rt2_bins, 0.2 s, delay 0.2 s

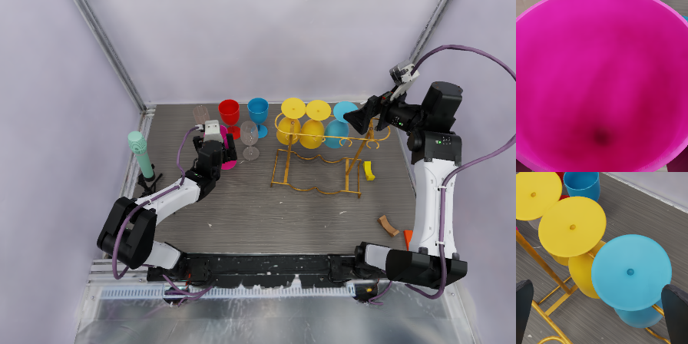R 339 -249 414, 77 60 -22, 59 -80 -11, 86. L 398 167 173, 95 0 -32, 3 -100 7, 76. Camera -162 11 973, 49 2 -87, -1 -100 -3

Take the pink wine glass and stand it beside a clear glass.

0 129 125 126 117 123 132 0 132 129 118 129 127 128 75
